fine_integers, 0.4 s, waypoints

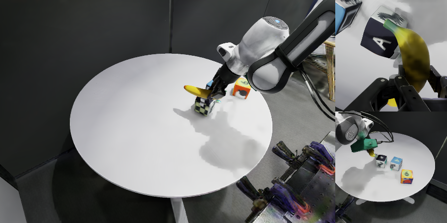R 590 -46 165, 37 10 -92, -65 74 -18, 34. Camera 228 491 671, 54 -46 -70, -63 -77 2
58969,-4602,16523,-10024,25547,-577,3378

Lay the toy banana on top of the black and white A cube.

60197,-5904,16193,-11192,25187,-403,47
